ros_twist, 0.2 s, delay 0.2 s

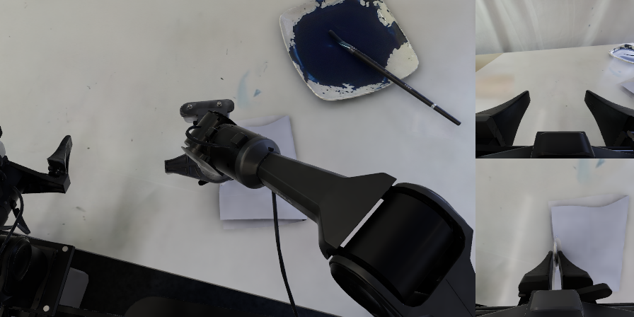R 231 40 32, 18 5 -98, 31 -95 1, 8. L 174 311 149, 91 11 -40, 7 -99 -9, 100. Camera -3 -48 723, 35 8 -93, 23 -97 0

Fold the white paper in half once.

right_twist: {linear: {x: -0.003, y: 0.002, z: 0.001}, angular: {x: -0.06, y: 0.00, z: -0.02}}
right_gripper: {position: 0.000}
left_twist: {linear: {x: 0.000, y: 0.000, z: 0.000}, angular: {x: 0.00, y: 0.00, z: 0.00}}
left_gripper: {position: 0.100}
